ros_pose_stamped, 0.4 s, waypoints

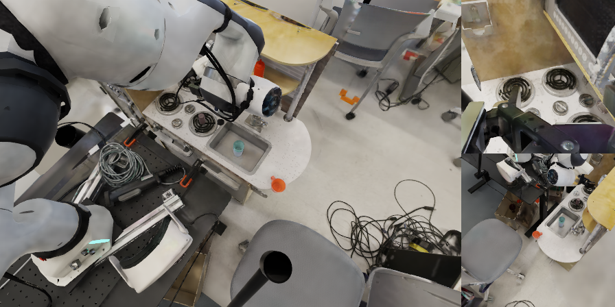R 581 22 320, 22 84 -49, 97 -24 3, 88. Camera 224 -361 888, 30 23 -92, 60 -80 0
pose: {position: {x: 0.5814, y: 0.0223, z: 0.3197}, orientation: {x: -0.675, y: -0.538, z: -0.406, w: 0.301}}
gripper: {position: 0.0875}

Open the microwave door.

pose: {position: {x: 0.6049, y: 0.0312, z: 0.3233}, orientation: {x: -0.683, y: -0.519, z: -0.408, w: 0.313}}
gripper: {position: 0.0874}
